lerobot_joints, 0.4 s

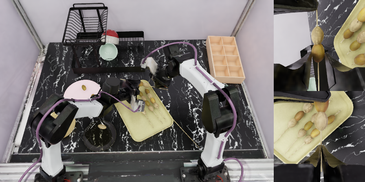R joints 16 108 88 -48 -29 -51, 386 -129 132, 18 56 -81, 96 -30 0, 2. L joints -38 112 56 35 23 83, 403 -43 121, 45 -83 -32, -38 15 -91, 26. Camera -151 -25 956, 53 -1 -85, -4 -100 -1
{"right_j1.pos": 15.9, "right_j2.pos": 108.5, "right_j3.pos": 88.2, "right_j4.pos": -48.1, "right_j5.pos": -29.2, "right_j6.pos": -50.6, "right_grip.pos": 2, "left_j1.pos": -37.7, "left_j2.pos": 112.0, "left_j3.pos": 55.9, "left_j4.pos": 35.5, "left_j5.pos": 23.1, "left_j6.pos": 82.9, "left_grip.pos": 30}

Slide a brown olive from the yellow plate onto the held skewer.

{"right_j1.pos": 16.2, "right_j2.pos": 108.2, "right_j3.pos": 87.5, "right_j4.pos": -47.4, "right_j5.pos": -28.8, "right_j6.pos": -50.4, "right_grip.pos": 0, "left_j1.pos": -39.9, "left_j2.pos": 106.3, "left_j3.pos": 50.9, "left_j4.pos": 33.0, "left_j5.pos": 18.7, "left_j6.pos": 79.5, "left_grip.pos": 43}
